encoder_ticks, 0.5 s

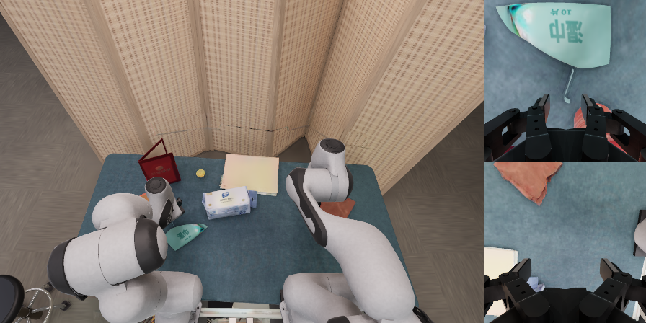R joints 0 -39 1 -153 -1 112 44, 329 -252 306, -3 -2 -100, -100 -2 3, 85. L joints -1 -11 16 -169 20 164 91, 350 323 101, 11 7 -99, -64 77 -2, 39. Camera -132 23 1219, 57 -2 -82, 1 -100 2
2046,1599,2057,311,2040,3320,2554,85,2034,1919,2233,129,2274,3911,3086,39

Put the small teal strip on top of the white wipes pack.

2046,1599,2057,311,2040,3320,2554,85,2041,1992,2244,129,2319,3998,3130,40
